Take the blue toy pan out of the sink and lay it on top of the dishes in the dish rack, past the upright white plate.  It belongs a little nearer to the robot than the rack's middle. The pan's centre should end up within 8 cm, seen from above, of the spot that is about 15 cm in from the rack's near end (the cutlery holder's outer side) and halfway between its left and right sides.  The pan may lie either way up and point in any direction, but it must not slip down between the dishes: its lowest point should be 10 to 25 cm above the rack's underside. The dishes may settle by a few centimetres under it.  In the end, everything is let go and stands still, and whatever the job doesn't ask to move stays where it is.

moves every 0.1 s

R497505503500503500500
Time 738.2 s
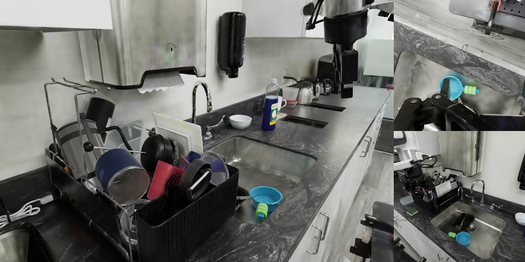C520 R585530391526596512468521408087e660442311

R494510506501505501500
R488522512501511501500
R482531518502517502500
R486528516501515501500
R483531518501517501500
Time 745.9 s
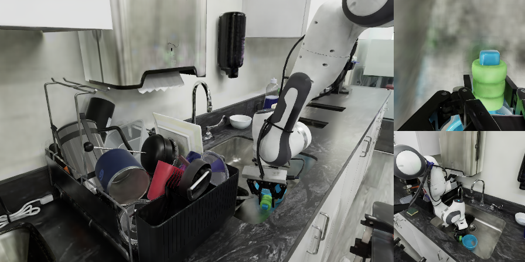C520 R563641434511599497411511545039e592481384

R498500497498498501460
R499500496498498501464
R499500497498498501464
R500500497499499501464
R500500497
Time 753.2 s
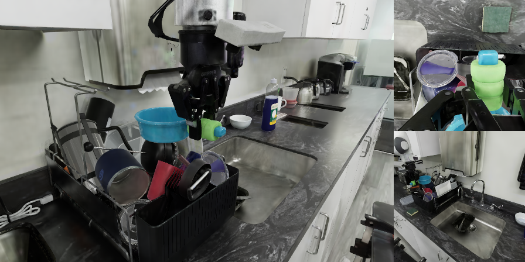C520 R501541353501600503437503422036e615440333

R474508499502502502490
R475507499502502502490
R476507499502501502490
R477506499502501503490
R479504500502501503490
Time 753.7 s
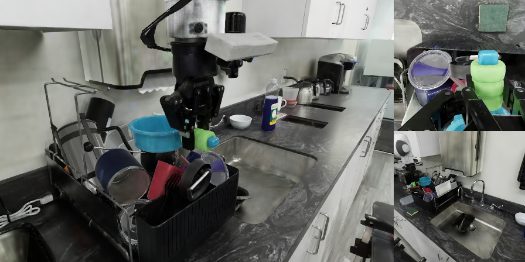C520 R499545351501600503436503423036e612442335

R480503500502501503490
R480503500502501502490
R480504500502501502490
R481502501502501502490
R481501502502501503490
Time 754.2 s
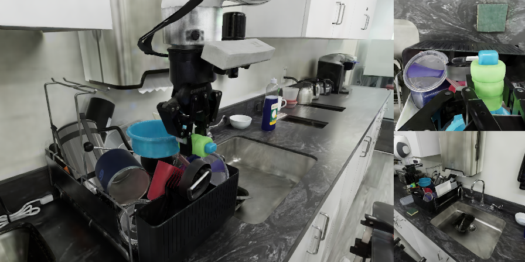C520 R498547350501600503436503423036e610442335

R482499503502501503490
R483498503502501503490
R484497503502501502490
R484497503502501502490
R486498502
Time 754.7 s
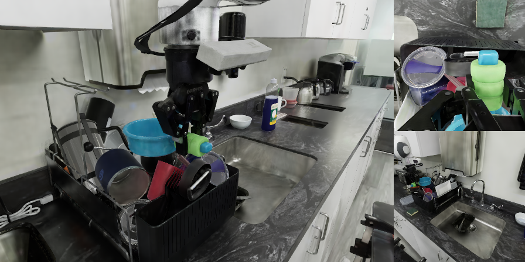C520 R495547351500600504436503423036e609443336

R489499501
R494500500
R498500500
hold
hold
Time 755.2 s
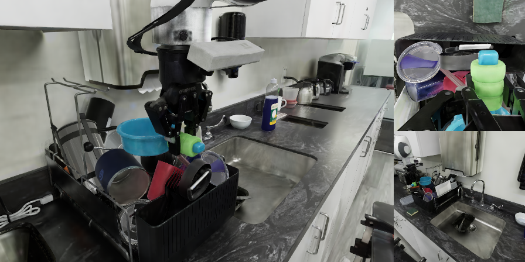C520 R493547351499600504436503423036e607443337

R502499500
R502499500
R502499500
R502499500
R502499500
R502499500
R502499500
R502499500
R502499500
R502499500
R502499500
R502500500
R502500500
R502501500
R502501500
R500503501
R497504502500501500490
R493506502500502500490
R490508503500503500490
R487511503499503500490
R484513503499503500490
R484511503
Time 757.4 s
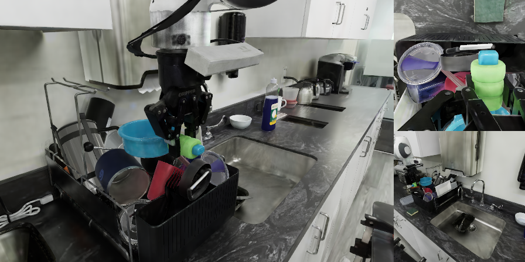C520 R493548351500600505434504425036e607444337

R484512503
R485512502
R485512502
R486512502
R487512502
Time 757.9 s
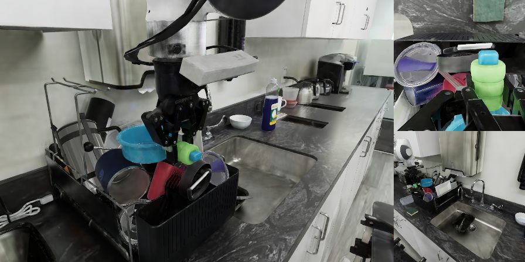C520 R492551351500600505433504426036e604445338

R487510502
R488508503
R488506503
R489505503
R489504502
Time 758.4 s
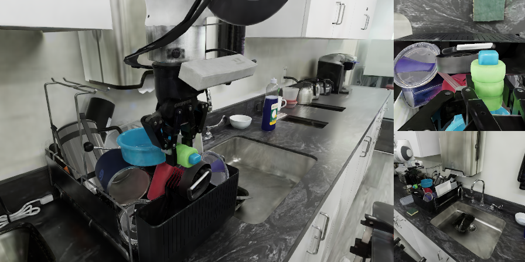C520 R491553351500600505433504426036e603445339

R489504502
R490504502
R492503501
R495502501
R498501500
